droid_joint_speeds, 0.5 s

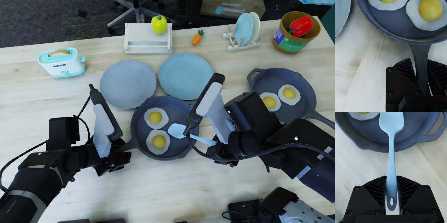R joints 27 58 42 -51 -8 -24, 194 -117 91, 27 31 -91, 79 -61 3, 17. L joints -2 71 28 -28 36 59, 227 131 31, 26 -59 -77, -92 -40 0, 21. Camera 58 25 655, 41 -5 -91, -13 -99 0

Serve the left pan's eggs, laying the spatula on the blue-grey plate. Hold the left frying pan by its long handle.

[0.00, 0.00, 0.00, 0.00, 0.00, 0.00, 1.00, 0.00, 0.00, 0.01, -0.01, 0.00, 0.00, 1.00]
